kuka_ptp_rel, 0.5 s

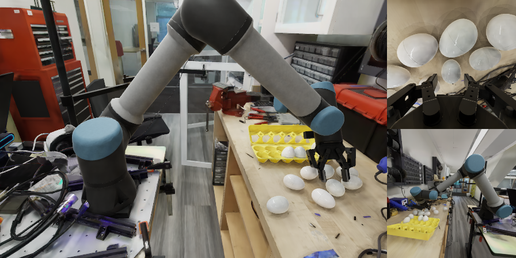R joints -178 -50 87 -128 -126 -77, 686 18 52, 3 -59 -81, 98 -14 14, 53. Camera 223 -465 455, 4 90 -44, 100 -4 2

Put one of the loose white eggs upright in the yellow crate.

PTP_REL {A1 -0.32, A2 0.60, A3 -0.16, A4 0.98, A5 0.33, A6 -0.31}
GRIP(53.0)
